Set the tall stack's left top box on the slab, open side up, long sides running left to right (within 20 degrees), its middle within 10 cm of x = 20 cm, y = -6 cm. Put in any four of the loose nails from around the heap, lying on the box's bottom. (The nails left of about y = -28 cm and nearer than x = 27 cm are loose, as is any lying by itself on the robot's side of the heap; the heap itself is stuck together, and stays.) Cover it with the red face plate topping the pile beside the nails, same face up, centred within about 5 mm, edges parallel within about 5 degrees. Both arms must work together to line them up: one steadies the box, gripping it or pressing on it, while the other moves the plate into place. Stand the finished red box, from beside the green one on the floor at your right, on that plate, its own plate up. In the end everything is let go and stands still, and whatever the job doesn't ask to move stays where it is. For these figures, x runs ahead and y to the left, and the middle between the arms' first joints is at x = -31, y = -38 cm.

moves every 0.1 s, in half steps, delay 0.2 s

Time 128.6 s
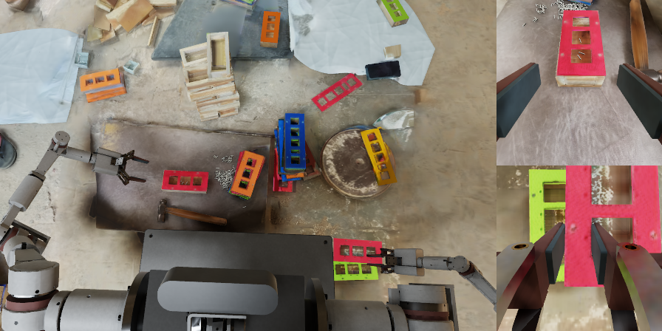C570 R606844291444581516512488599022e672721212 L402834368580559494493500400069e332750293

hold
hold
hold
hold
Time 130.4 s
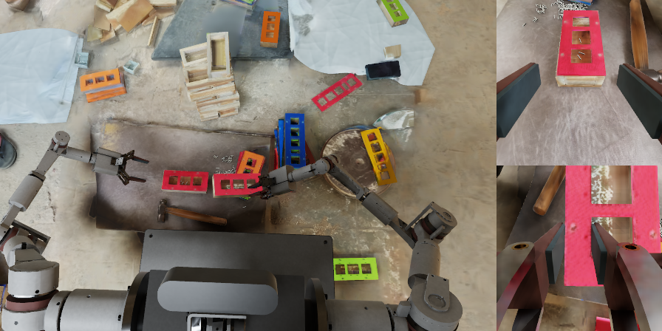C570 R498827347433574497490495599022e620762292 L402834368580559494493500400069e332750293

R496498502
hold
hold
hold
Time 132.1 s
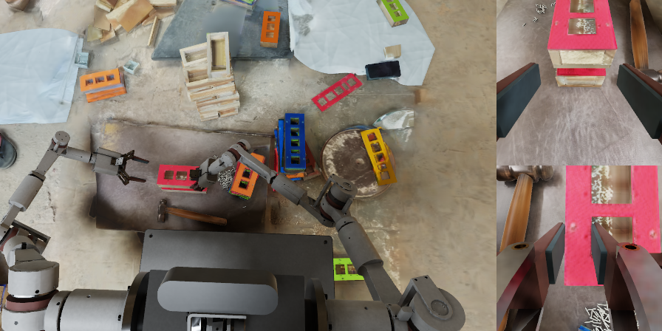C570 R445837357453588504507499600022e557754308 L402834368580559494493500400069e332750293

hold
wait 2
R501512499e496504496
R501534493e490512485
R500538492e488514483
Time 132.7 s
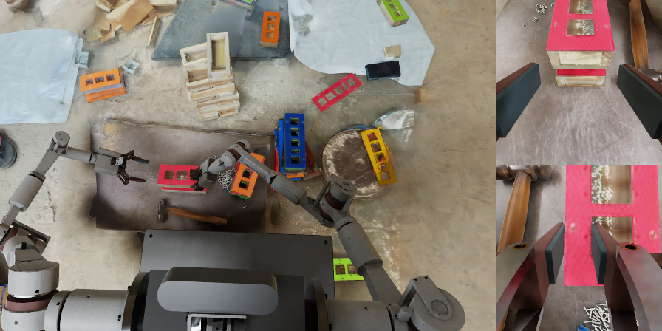C570 R445838358453588505507499600022e556755308 L402834368580559494493500400069e332750293

R500520492e493506490
R498504496
hold
hold
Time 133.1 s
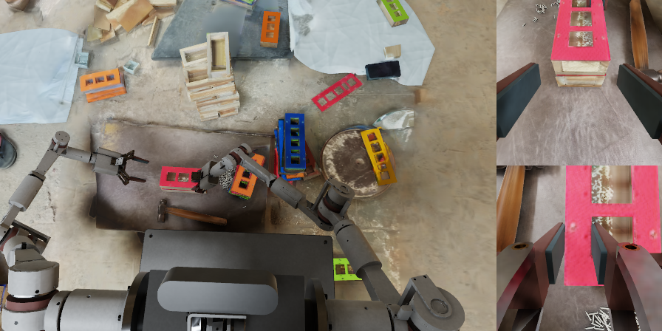C570 R446843357453588505508499600022e555756306 L402834368580559494493500400069e332750293

hold
R500500500500498500526
R500500500500498500526
R499500499500500500522
R500500500500500500505
hold
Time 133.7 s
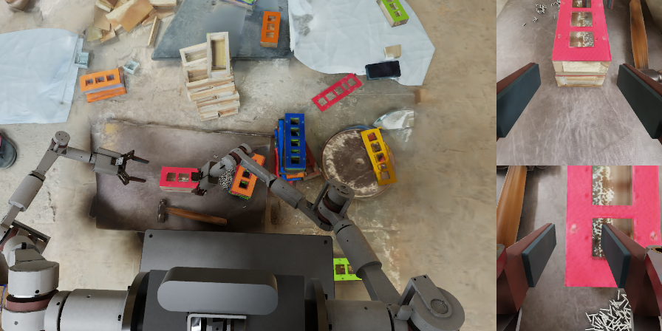C570 R446843357453588504507499600044e555756306 L402834368580559494493500400069e332750293

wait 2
R514474499
R528448499
R541430503
R545420501e552514499
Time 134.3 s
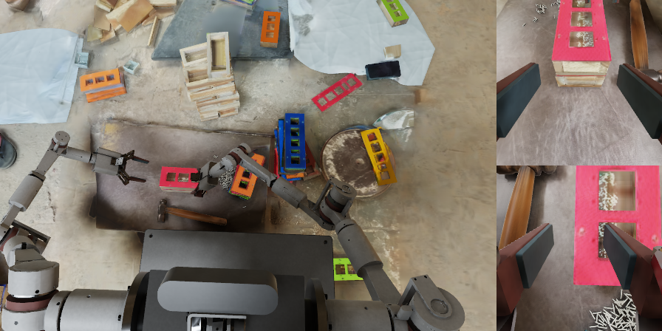C570 R446839355453588504506499600046e558756307 L402834368580559494493500400069e332750293

R527452503e522518488
R506488500
hold
hold
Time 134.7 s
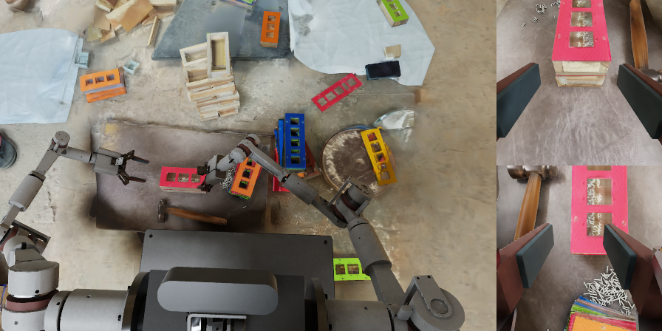C570 R453827356453588505507499600046e566757308 L402834368580559494493500400069e332750293

hold
hold
hold
hold
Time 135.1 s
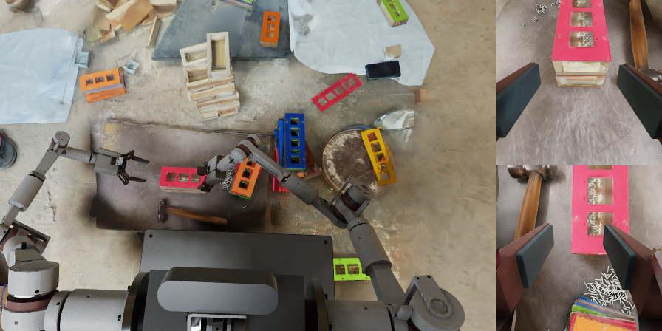C570 R453827356453588504507499600046e566758308 L402834368580559494493500400069e332750293

hold
hold
hold
hold
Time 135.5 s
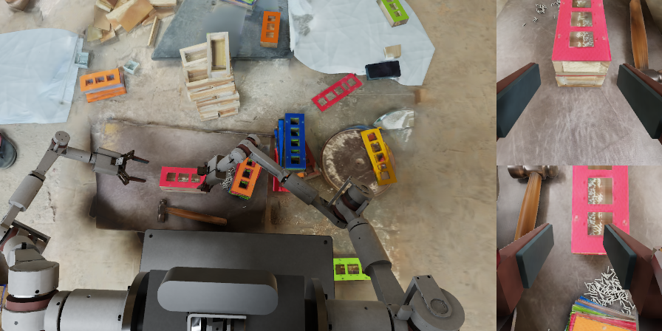C570 R453827356453588504507499600046e566758308 L402834368580559494493500400069e332750293

hold
hold
hold
hold
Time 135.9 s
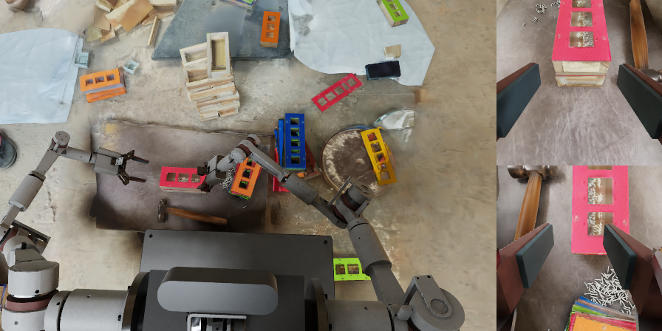C570 R453827356453588504507499600046e566758308 L402834368580559494493500400069e332750293

done
